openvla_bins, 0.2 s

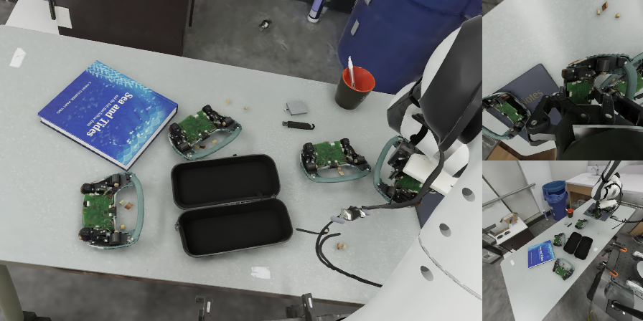R 373 53 1029, -18 48 86, -85 -51 11, 68. Camera 888, 18 -54 -82

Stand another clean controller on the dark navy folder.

143 119 137 124 145 152 87
